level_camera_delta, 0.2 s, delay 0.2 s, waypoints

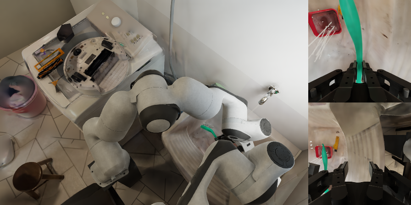R 310 806 97, -1 100 -2, -74 -2 -67, 42. L 347 1006 303, -25 96 15, -85 -15 -51, 9. Camera 1300, 0 89 46, 100 0 0

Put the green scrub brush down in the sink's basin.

R500500500499500500500 L518641501502504498491
